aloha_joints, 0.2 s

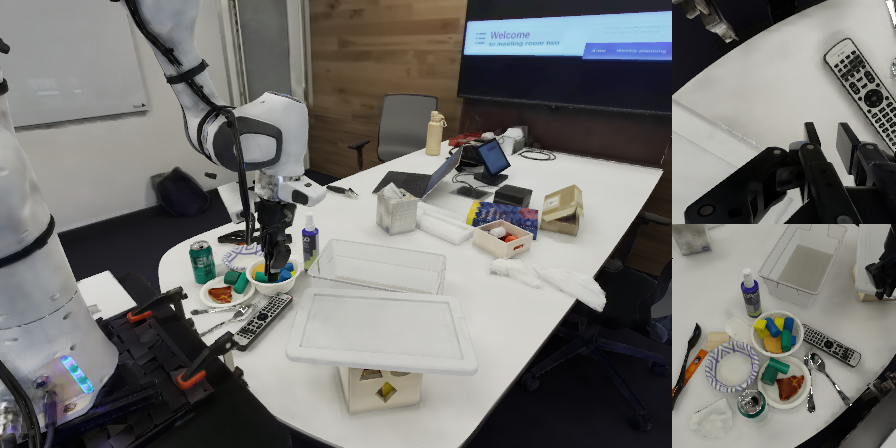R joints -3 6 -4 -155 3 151 11, 361 -40 215, -16 6 -98, 38 93 -1, 20. Camera 0 -570 635, 65 62 -44, 69 -73 -1
[-0.059, 0.110, -0.068, -2.698, 0.057, 2.636, 0.193, 0.23]

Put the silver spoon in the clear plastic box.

[-0.009, 0.075, -0.024, -2.717, 0.058, 2.578, 0.244, 0.23]
